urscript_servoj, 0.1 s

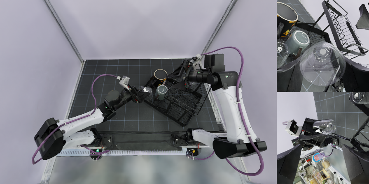R joints 4 68 84 -61 -42 47, 242 -151 352, 46 71 -53, -16 -52 -84, 79. L joints -48 66 32 34 5 -39, 233 -12 258, 60 -80 0, -62 -46 64, 61. Camera -111 15 856, 50 1 -87, -1 -100 -2
servoj([0.0710, 1.1910, 1.4624, -1.0646, -0.7404, 0.8193]) # right
rq_move(31) # right
servoj([-0.8363, 1.1589, 0.5638, 0.6009, 0.0892, -0.6816]) # left
rq_move(80) # left

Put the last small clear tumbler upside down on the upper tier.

servoj([0.1154, 1.1749, 1.3745, -0.8341, -0.8760, 1.0611]) # right
rq_move(27) # right
servoj([-0.8128, 1.2335, 0.5700, 0.9245, 0.1172, -0.8031]) # left
rq_move(198) # left
